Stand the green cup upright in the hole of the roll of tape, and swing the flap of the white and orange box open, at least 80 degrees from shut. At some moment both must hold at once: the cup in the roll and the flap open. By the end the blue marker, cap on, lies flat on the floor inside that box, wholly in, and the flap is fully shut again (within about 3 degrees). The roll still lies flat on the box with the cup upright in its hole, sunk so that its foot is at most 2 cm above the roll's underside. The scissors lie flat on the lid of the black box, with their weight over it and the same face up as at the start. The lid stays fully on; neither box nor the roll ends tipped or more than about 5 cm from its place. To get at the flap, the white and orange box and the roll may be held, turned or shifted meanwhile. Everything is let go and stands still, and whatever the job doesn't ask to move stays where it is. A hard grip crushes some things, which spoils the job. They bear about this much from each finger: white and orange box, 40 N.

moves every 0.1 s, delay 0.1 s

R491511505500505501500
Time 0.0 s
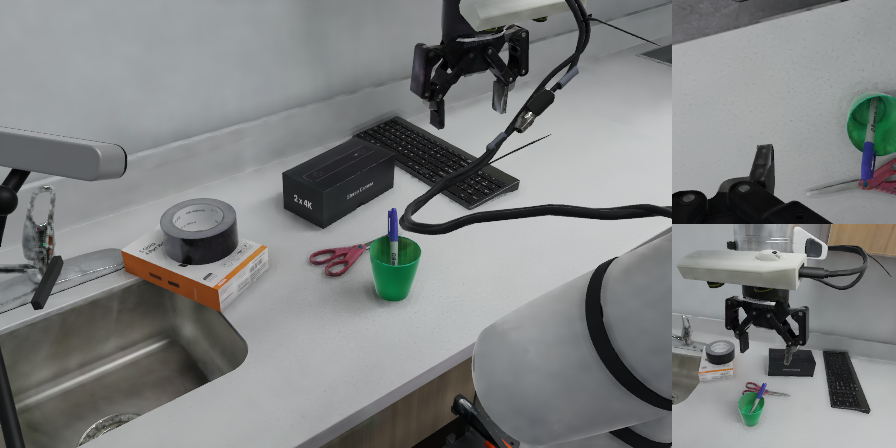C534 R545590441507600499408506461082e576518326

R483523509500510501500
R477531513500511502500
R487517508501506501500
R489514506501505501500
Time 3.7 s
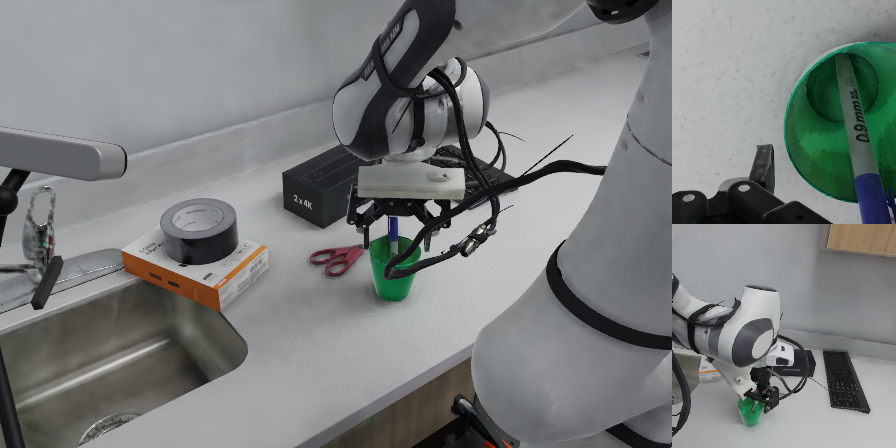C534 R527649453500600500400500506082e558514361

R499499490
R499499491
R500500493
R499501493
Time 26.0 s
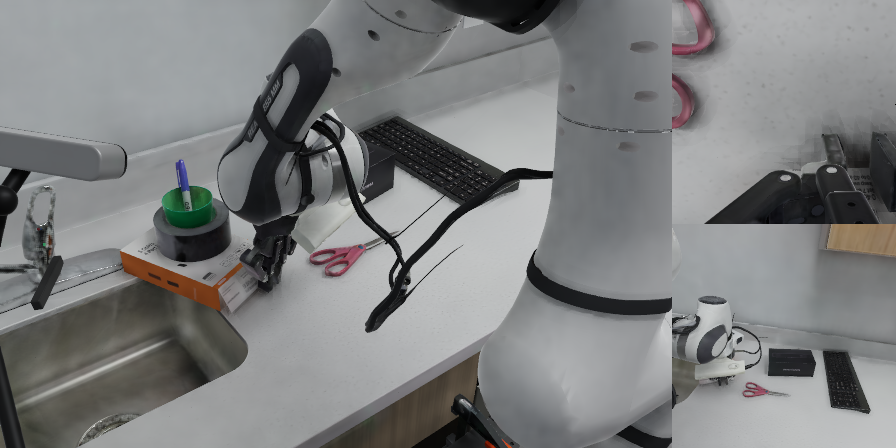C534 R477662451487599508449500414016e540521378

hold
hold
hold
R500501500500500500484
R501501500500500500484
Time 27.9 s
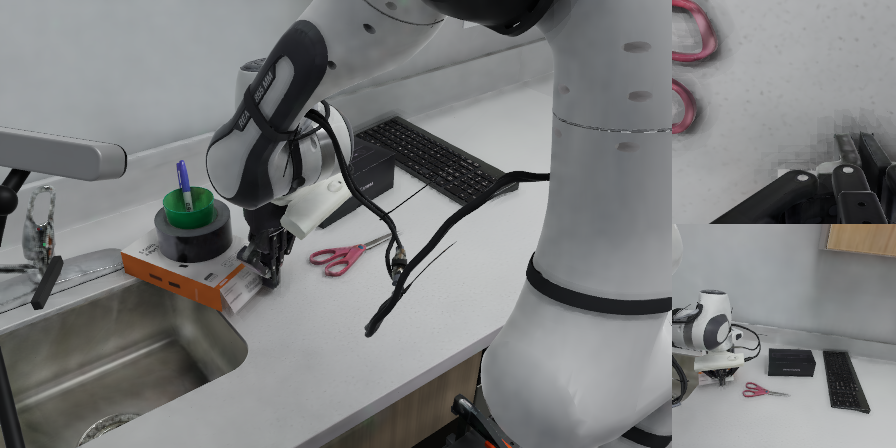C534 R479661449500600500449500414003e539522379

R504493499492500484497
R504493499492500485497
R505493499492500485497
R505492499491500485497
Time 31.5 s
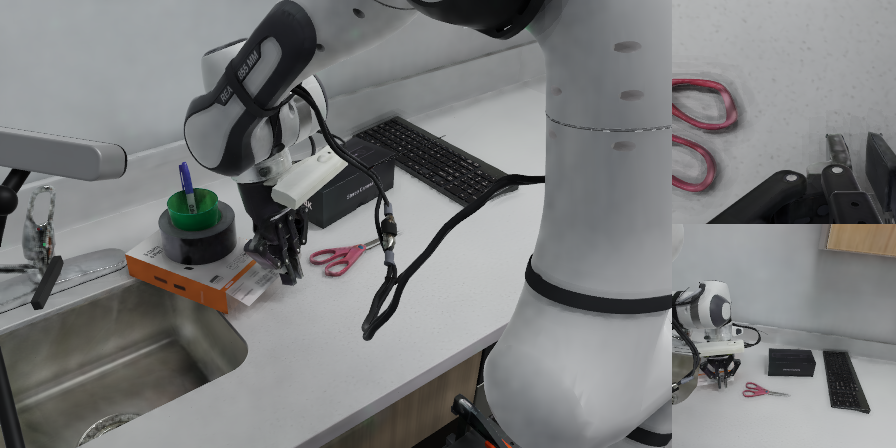C534 R487656445520597489449501414012e538522379

R497506500509500516500
R497505500508500516500
R497504501508500516500
R497504501509500516500
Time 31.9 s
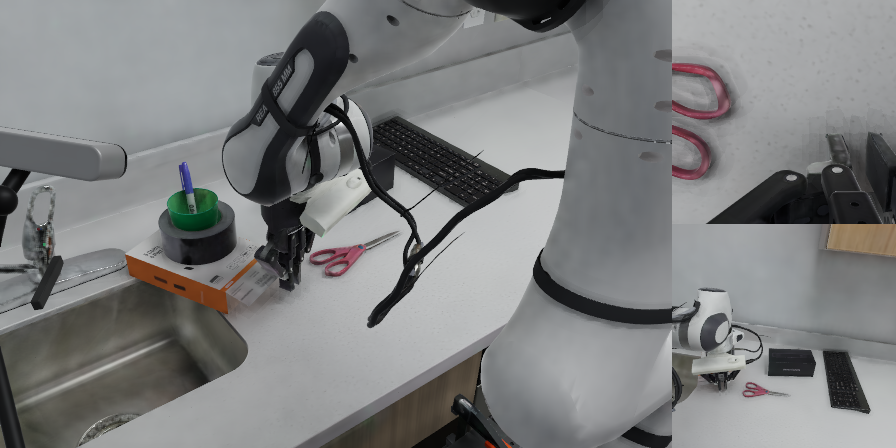C534 R486658446497600502449500414012e544519373

R497505500509500516500
R496505500509500516500
R495503502506499513500
R496503501505499510500
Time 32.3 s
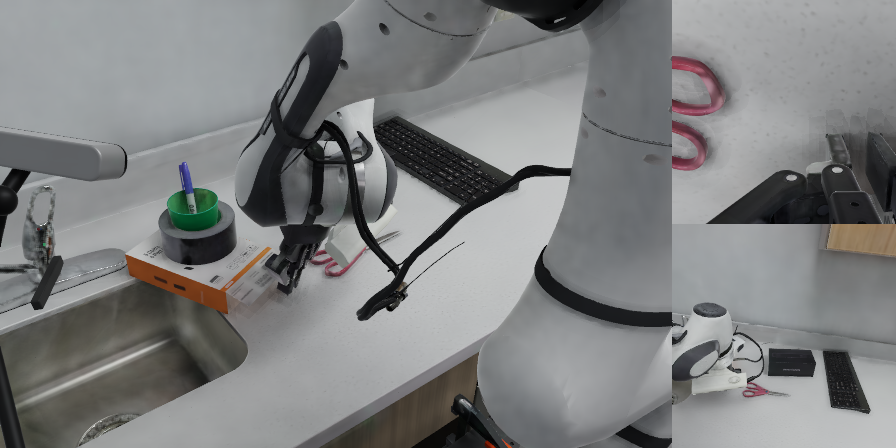C534 R485660446476596514449500414012e544518371

R495502504503500505500
R494502505
R494499503
R499498501
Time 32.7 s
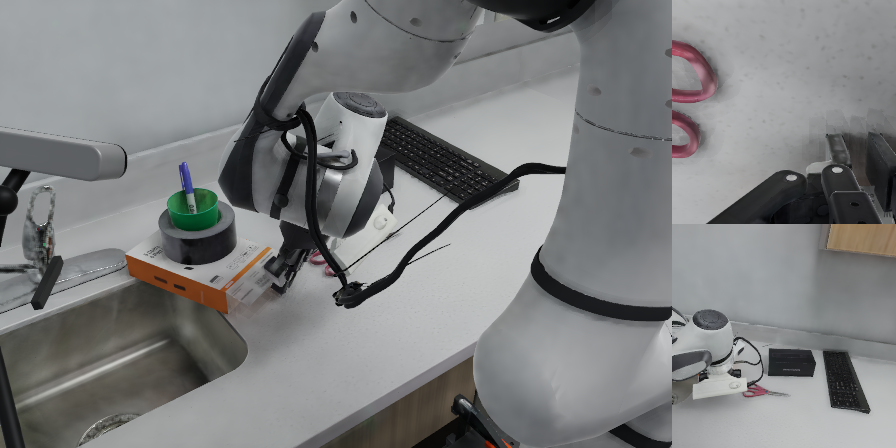C534 R482660447470594517449500414012e543519373

R500495501
R500493500
R500491500
R500489500
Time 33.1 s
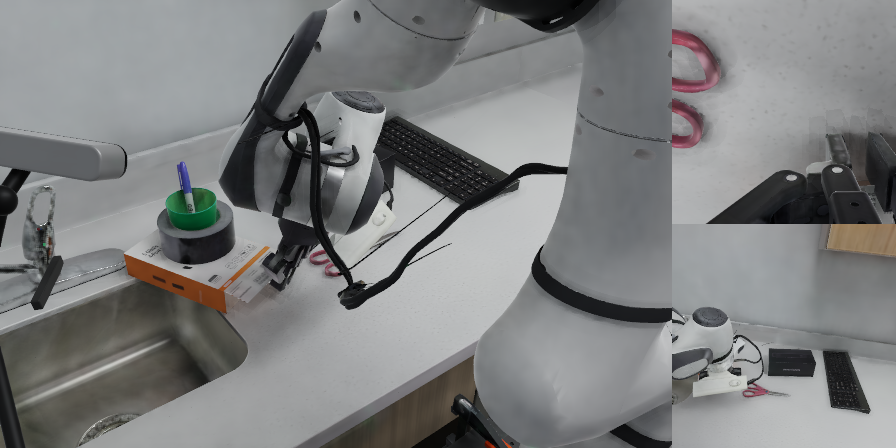C534 R482659448470594518449500414012e543518372

R498488500
R498488500
R497490501
R497491502
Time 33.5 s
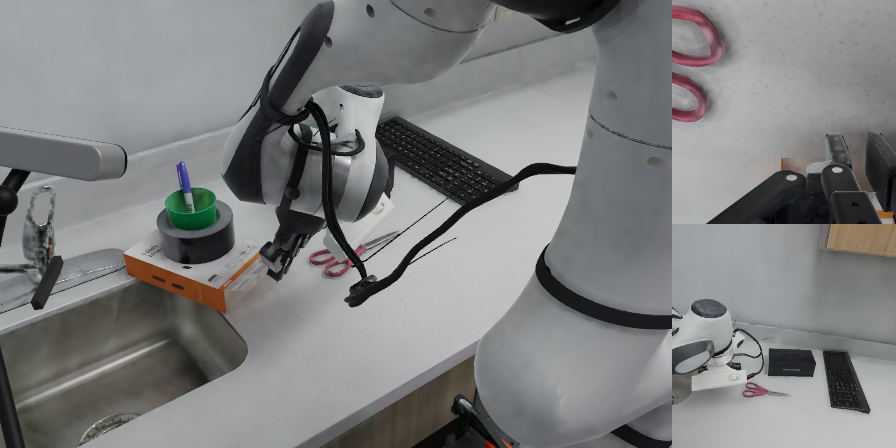C534 R481654448470594518449500414012e545517369

R495491503
R494490503
R498477501
R501463499
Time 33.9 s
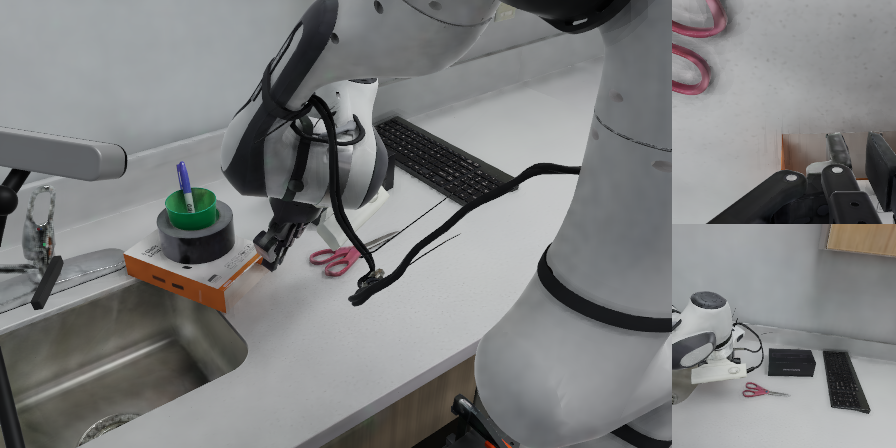C534 R479650450470594518449500414012e547516366

R503472497
R503492498
R502508500
R500502502
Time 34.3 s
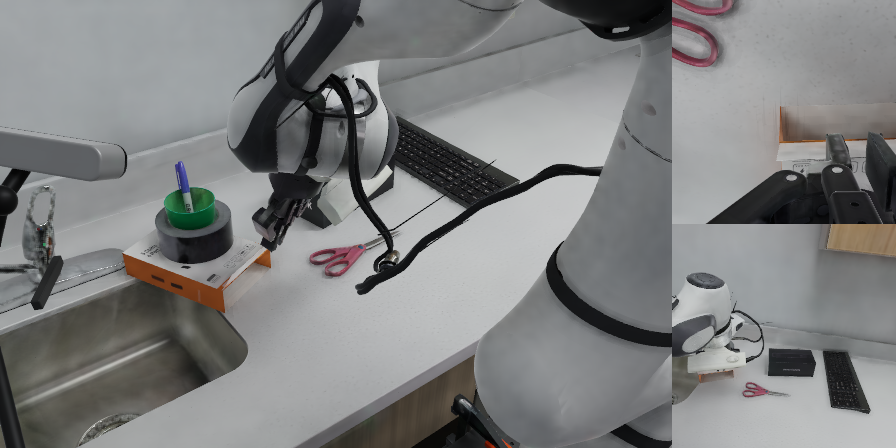C534 R480642449470594517449500414012e551514359

R499497500
hold
hold
hold
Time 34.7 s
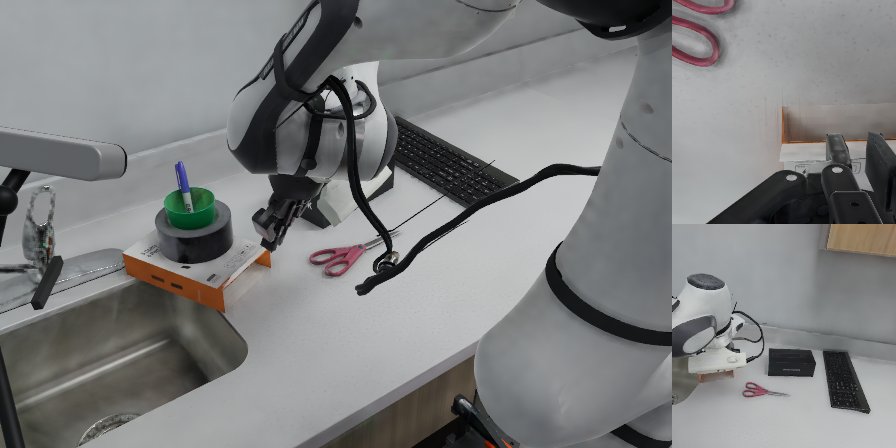C534 R479642449470594518449500414012e551515360

R492491507497507498540
R484482514494513496540
R480477519492514493540
R482480518492515493540
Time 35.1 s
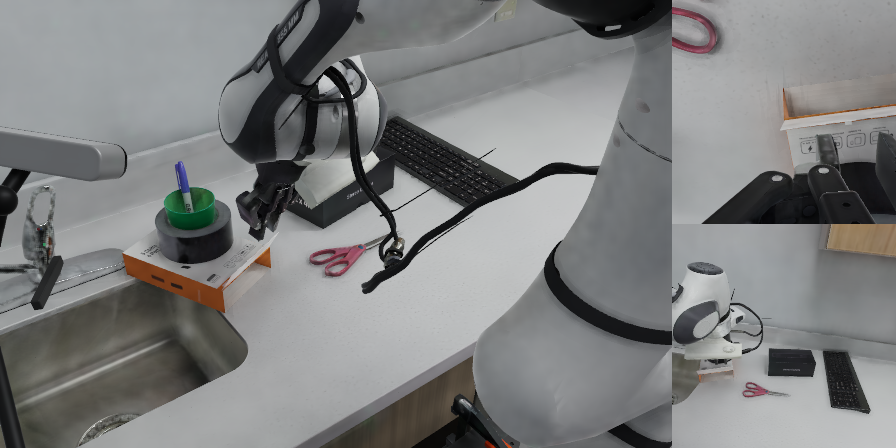C534 R475637452475596516439497421027e550515361

R481482518493515494540
R479482518493514494540
R478486520493514494535
R477489522493515493527
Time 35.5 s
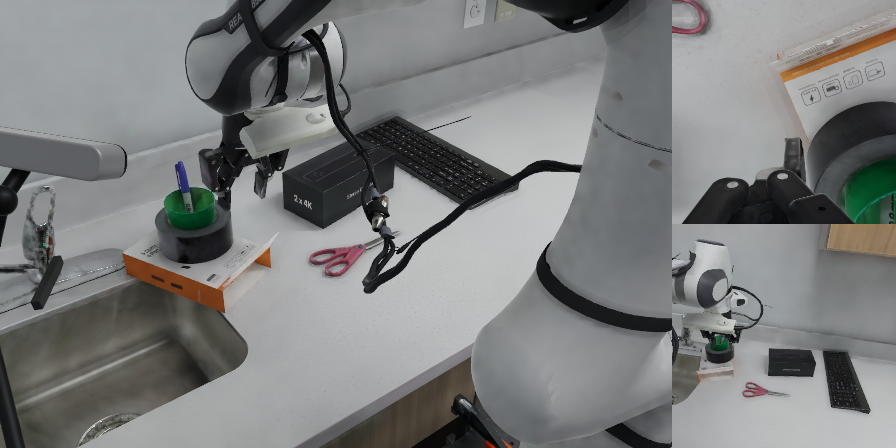C534 R467629460486599509422494437059e546517369

R474495523493515494519
R473496524493514494511
R484498516496508496500
R486499514496508496500
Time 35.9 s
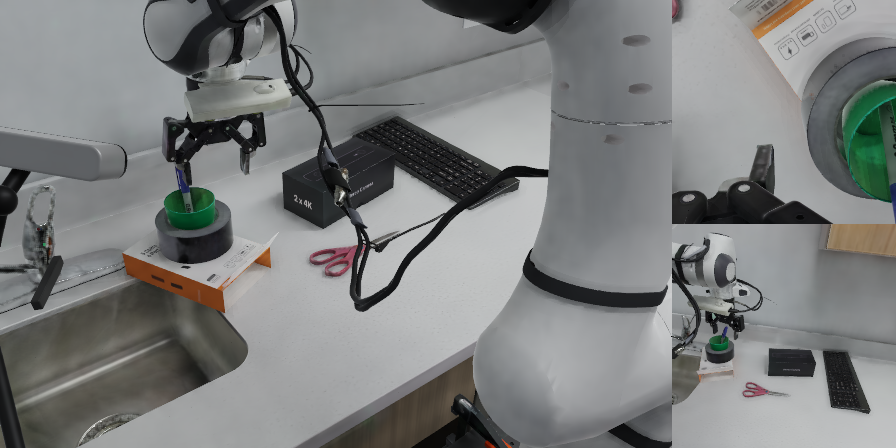C534 R457627468494600501411495454082e538524382

R485499514496510496500
R481500518496509496500
R489502512498505498500
R494499508498504498500
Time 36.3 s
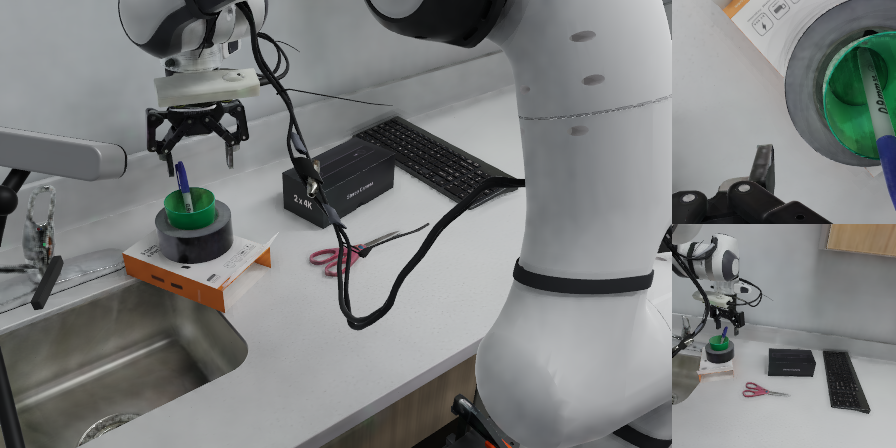C534 R451627474499600495406497466082e532531391

R493497507498505498500
R490499509498504498500
R492502508498504498500
R495500507499504498500
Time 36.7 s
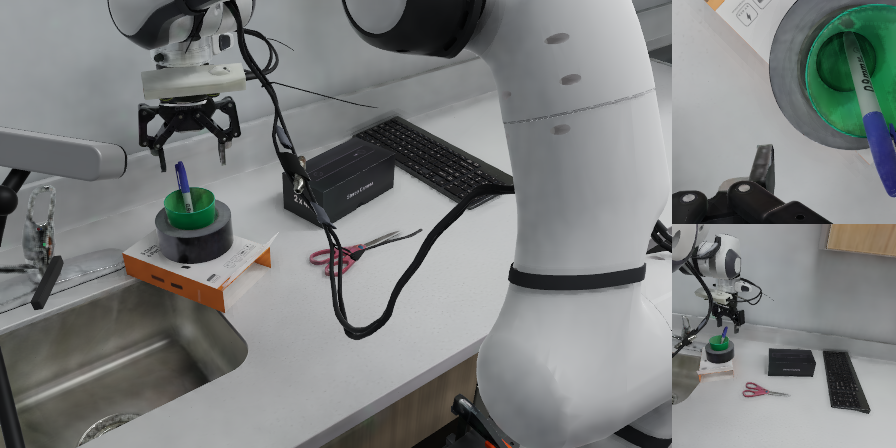C534 R447627476500600492404498471082e529535395

R495499507499503498500
R495500506499503498500
R495500507499503499500
R497500506
